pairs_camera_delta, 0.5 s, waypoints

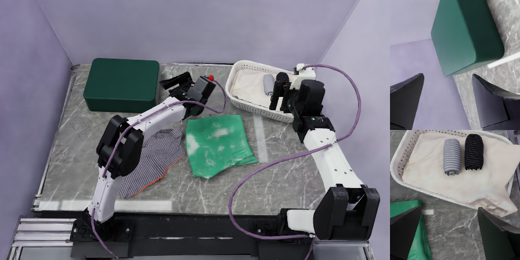R 316 -113 923, 2 -55 83, 100 4 0, 82. L -104 -149 985, -41 -49 77, 30 72 62, 68. Camera 964, 3 -50 -87

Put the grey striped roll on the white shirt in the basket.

R: rotation rx=+0.1 ry=+0.0 rz=+0.0 grip=+1 | L: position x=-12 y=+20 z=+1 rotation rx=-3.3 ry=-4.7 rz=+0.8 grip=-1
